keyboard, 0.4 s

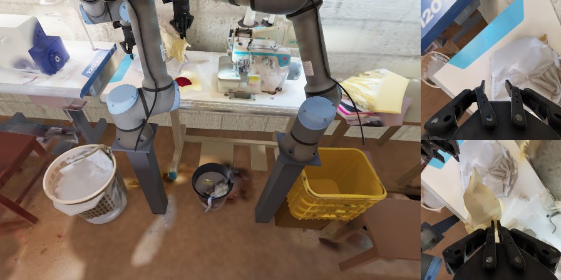R -120 517 1107, 0 100 1, 72 0 69, 9. L -386 649 1144, 0 100 0, 67 0 74, 52. Camera 1512, 2 76 65, 100 -3 0

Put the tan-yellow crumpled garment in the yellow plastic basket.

R> d37 f4 s77 i1 q2 j1 x9
